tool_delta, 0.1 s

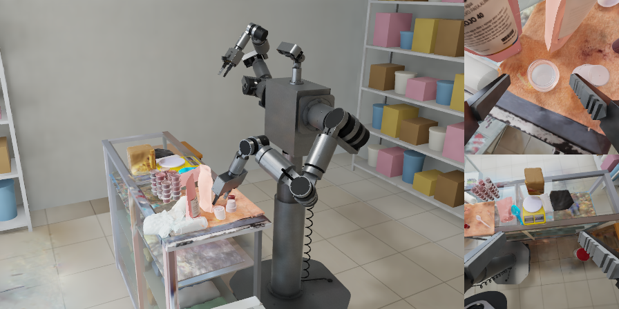R -53 394 2379, -54 82 -22, -34 3 94, 78. L -49 780 1599, -36 89 30, 63 -1 78, 63. Camera 877, 0 34 94, 100 0 0

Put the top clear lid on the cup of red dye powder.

R500500500500500500500 L500500500500500500498
